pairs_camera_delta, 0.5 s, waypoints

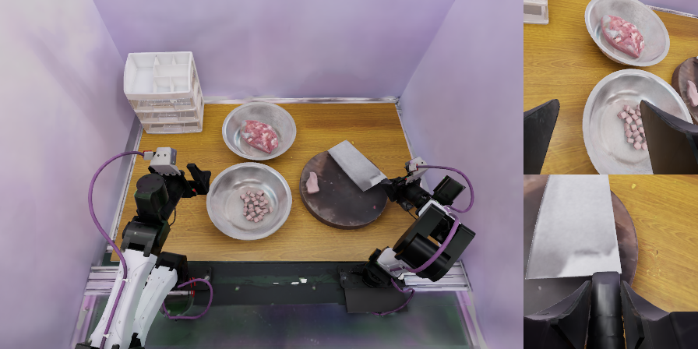R 434 27 988, -42 -56 71, 89 -40 21, 30. L -196 -6 830, 24 -69 68, 94 -1 -34, 86. Camera 965, 0 -50 -87

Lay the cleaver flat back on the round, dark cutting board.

R: position x=-23 y=+26 z=+10 rotation rx=+1.2 ry=-5.2 rz=-2.7 grip=-30 | L: rotation rx=+0.1 ry=+0.1 rz=+0.1
